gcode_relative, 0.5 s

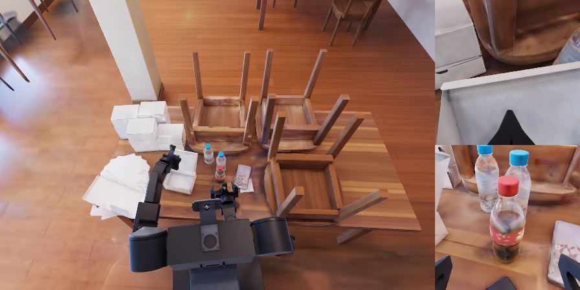R 382 -71 127, 95 9 -31, 9 -100 0, 99. L 568 170 152, 71 -39 -58, -47 -88 1, 0. Camera -180 -24 1324, 57 -3 -82, -8 -100 -2

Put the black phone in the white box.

T1 G91 G1 X51.5 Y3.4 Z-20.0 A-0.3 B-0.6 C-6.8 S100.0
T2 G91 G1 X-1.8 Y2.6 Z1.6 A0.2 B-0.1 C-0.1 S0.0
